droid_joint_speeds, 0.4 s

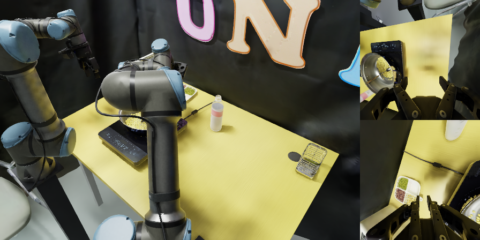R joints -46 -132 -69 -50 78 109, 723 137 140, 36 5 -93, -85 -38 -35, 24. L joints -49 -88 -108 -84 77 222, 437 437 225, 1 -26 -96, 0 96 -26, 87. Camera -120 -666 912, 56 52 -65, 67 -75 -2

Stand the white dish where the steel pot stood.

[-0.03, -0.19, 0.10, 0.30, 0.07, 0.06, 0.72, 0.00, 0.00, 0.00, 0.00, 0.00, 0.00, 0.00]
